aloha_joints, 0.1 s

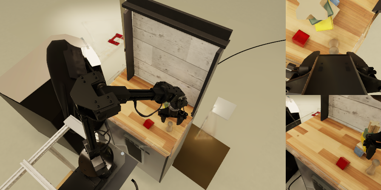R joints -24 7 28 2 56 -51, 262 -114 83, -1 0 -100, 44 -90 -1, 43. Camera -64 -225 717, 46 34 -82, 58 -82 -1
[-0.410, 0.114, 0.485, 0.030, 0.971, -0.890, 0.83]

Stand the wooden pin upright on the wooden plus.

[-0.401, 0.138, 0.493, 0.030, 0.942, -0.885, 0.84]
